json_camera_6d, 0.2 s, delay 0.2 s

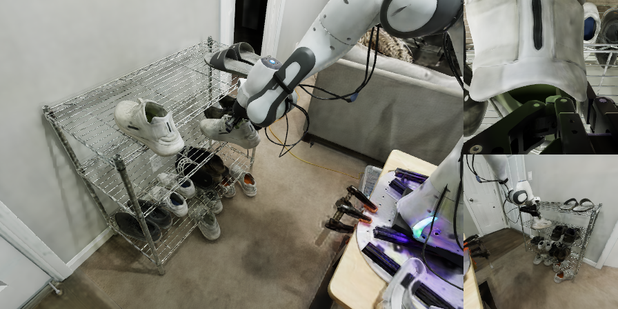R -6 -106 1014, -37 49 79, -57 56 -61, 12. Camera 661, 4 -71 -70
{"arm": {"position": [-0.006, -0.106, 1.014], "rotation": [0.738, 0.671, -0.074, -0.567, 0.556, -0.607], "gripper": 0.012}}

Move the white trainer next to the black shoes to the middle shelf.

{"arm": {"position": [-0.054, -0.104, 1.080], "rotation": [0.651, 0.758, 0.054, -0.574, 0.537, -0.618], "gripper": 0.000}}
